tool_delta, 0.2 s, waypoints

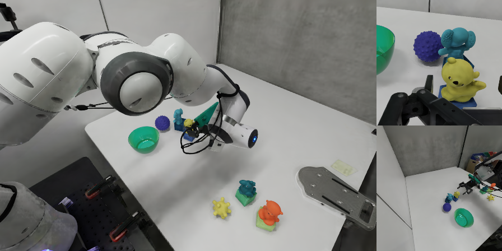R 11 608 676, -60 40 70, 73 -10 68, 85. Camera 737, -1 68 73, 100 2 0

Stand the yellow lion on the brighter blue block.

R533502446500500500501
